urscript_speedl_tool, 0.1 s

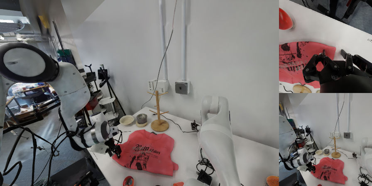R -262 621 488, 12 99 -4, -91 13 39, 68. Camera 632, -5 35 94, 99 15 0

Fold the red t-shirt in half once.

speedl(in_tool([0.000, 0.000, 0.000, 0.00, 0.00, 0.00]), a=5)
rq_move(55)
